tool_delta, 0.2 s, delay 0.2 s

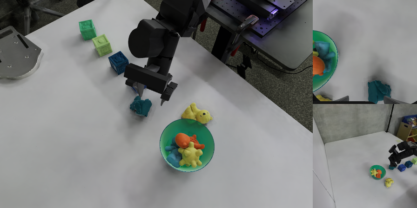R -17 513 278, -27 80 -53, -92 -6 39, 63. Camera 627, -1 89 45, 100 1 0

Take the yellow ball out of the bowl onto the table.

R548434511508509481503
